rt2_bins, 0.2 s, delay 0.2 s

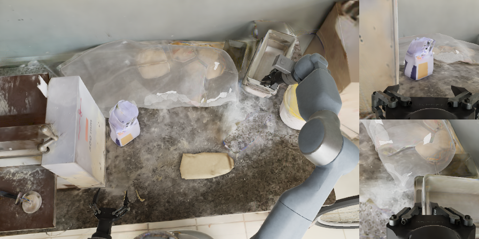R 680 -425 172, 37 24 -89, 84 -50 21, 16. L 306 200 105, 95 -17 -24, -17 -99 2, 103. Camera 75 -48 1272, 39 -2 -92, -8 -100 -1

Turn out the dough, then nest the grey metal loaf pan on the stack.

0 114 137 135 127 128 127 110 128 128 128 128 128 128 0
